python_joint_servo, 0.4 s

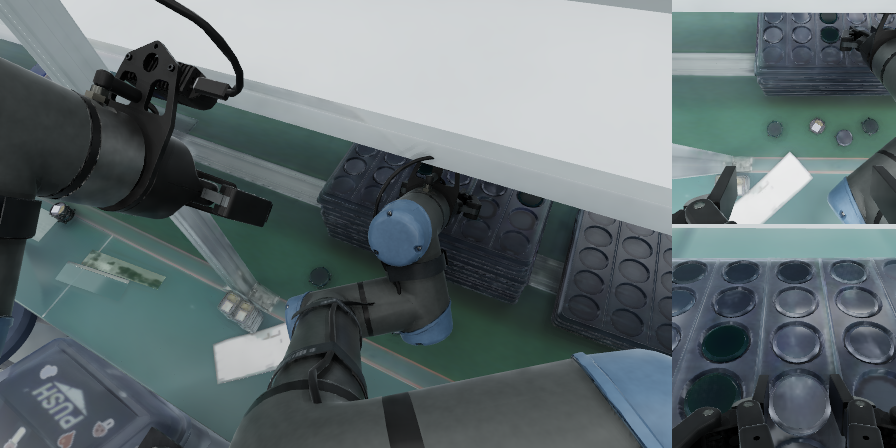R joints -52 -118 -116 7 63 25, 678 -15 173, 76 2 -65, 3 -100 0, 43. L joints -77 -55 -113 -76 85 11, 373 147 456, 45 1 -89, 2 -100 0, 88. Camera 207 -141 833, 41 36 -84, 47 -87 -15
right.servo_j([-0.914, -2.054, -2.030, 0.121, 1.108, 0.430])
right.gripper.move(0.043)
left.servo_j([-1.340, -0.968, -1.965, -1.325, 1.476, 0.184])
left.gripper.move(0.088)

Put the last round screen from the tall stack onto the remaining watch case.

right.servo_j([-0.857, -1.991, -2.356, 0.609, 1.280, 0.176])
right.gripper.move(0.003)
